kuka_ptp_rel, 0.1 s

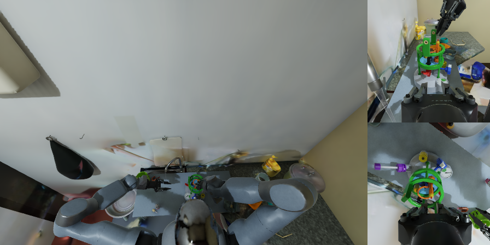R joints -77 -67 57 142 -21 7 -17, 348 -71 289, 44 25 -86, -50 86 0, 21. L joints 108 24 -45 -110 -69 -19 42, 360 127 221, 5 -87 -50, -100 -5 0, 33. Camera -41 38 1313, 70 -3 -72, -5 -100 -1

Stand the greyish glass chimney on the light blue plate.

R: PTP_REL {A1 -0.22, A2 -0.03, A3 -0.15, A4 -0.65, A5 0.21, A6 0.17, A7 0.04}
R: GRIP(21.2)
L: GRIP(34.4)
